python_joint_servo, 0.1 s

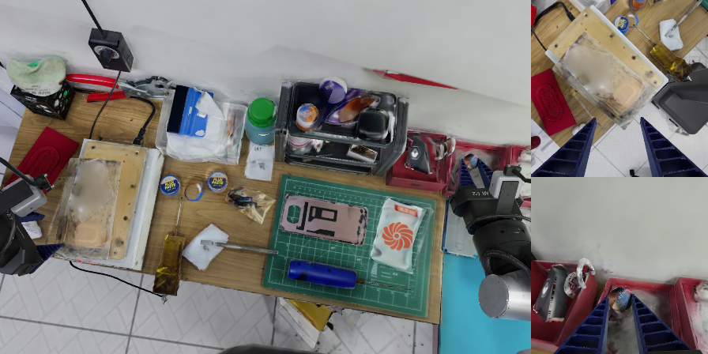R joints -4 -42 11 -88 -58 9 -107, 501 -346 51, 92 17 -34, 18 -98 0, 29. L joints -46 128 -74 -128 128 28 142, 256 370 172, 30 -30 -91, -71 -70 0, 57. Camera 168 9 961, 27 3 -96, 13 -99 0
right.servo_j([-0.074, -0.731, 0.189, -1.541, -1.006, 0.150, -1.873])
right.gripper.move(0.029)
left.servo_j([-0.808, 2.234, -1.295, -2.228, 2.229, 0.489, 2.470])
left.gripper.move(0.057)

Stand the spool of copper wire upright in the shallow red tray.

right.servo_j([-0.086, -0.737, 0.206, -1.524, -1.015, 0.136, -1.877])
right.gripper.move(0.022)
left.gripper.move(0.058)
